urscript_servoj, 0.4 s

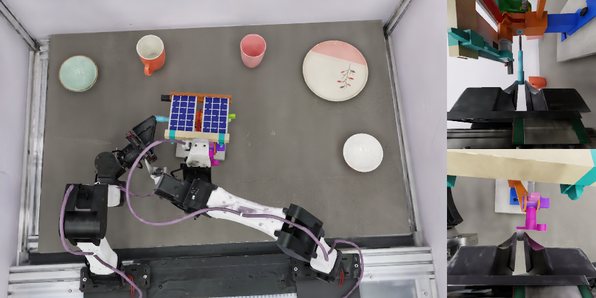R joints 65 115 96 -55 47 61, 276 38 131, 73 -13 -68, -10 -99 7, 14. L joints -4 110 31 80 49 90, 423 170 142, 60 -80 0, 1 1 -100, 15. Camera -14 -11 1441, 26 -1 -97, -5 -100 0
servoj([1.1317, 1.9994, 1.6835, -0.9569, 0.8148, 1.0701]) # right
rq_move(213) # right
servoj([-0.0710, 1.9171, 0.5433, 1.4031, 0.8525, 1.5681]) # left
rq_move(212) # left

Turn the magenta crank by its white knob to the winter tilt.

servoj([1.1196, 1.8786, 1.6269, -0.9408, 0.8246, 1.0540]) # right
rq_move(255) # right
rq_move(255) # left
